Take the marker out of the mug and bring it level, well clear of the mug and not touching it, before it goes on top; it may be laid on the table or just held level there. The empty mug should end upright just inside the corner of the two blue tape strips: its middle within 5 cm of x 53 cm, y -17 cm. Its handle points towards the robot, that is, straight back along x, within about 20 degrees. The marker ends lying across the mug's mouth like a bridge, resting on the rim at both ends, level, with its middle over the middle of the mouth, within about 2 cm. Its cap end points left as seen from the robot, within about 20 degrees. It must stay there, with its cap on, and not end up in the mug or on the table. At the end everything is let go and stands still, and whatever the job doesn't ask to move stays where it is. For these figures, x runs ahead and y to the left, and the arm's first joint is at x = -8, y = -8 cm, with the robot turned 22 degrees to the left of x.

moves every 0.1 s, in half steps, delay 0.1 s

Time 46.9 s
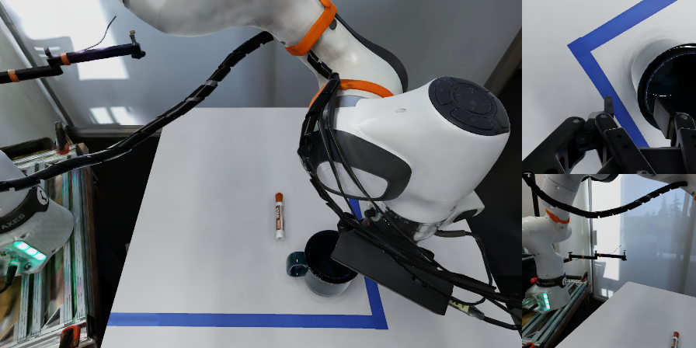C551 R549631304503600502416502554044e444514333

R475496492496500507500
R475496494496498507500
R479494497497500505500
R483494497
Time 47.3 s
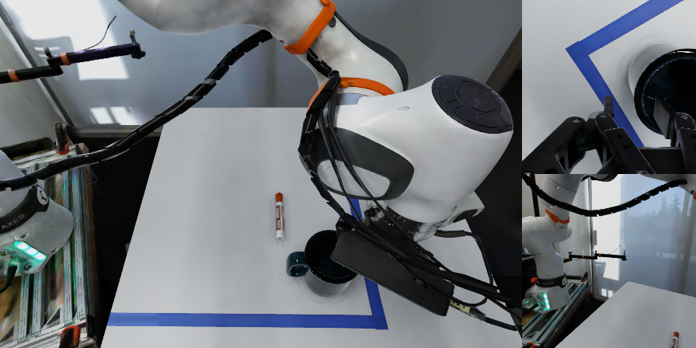C551 R548631303501600501415500552044e443513333

R487492499
R490494501
R495496501
hold
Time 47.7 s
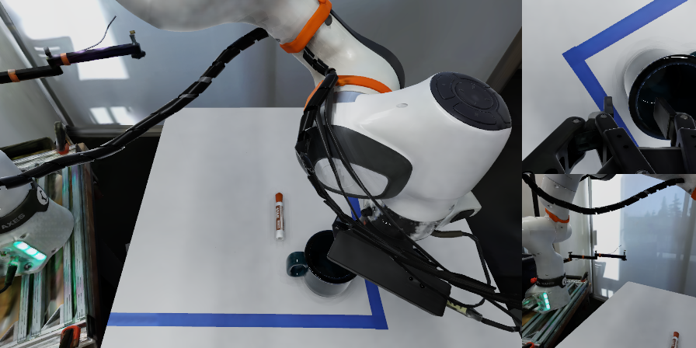C551 R546630302500600500415500553044e443513333

hold
hold
R503502502
R503502502
R503502502
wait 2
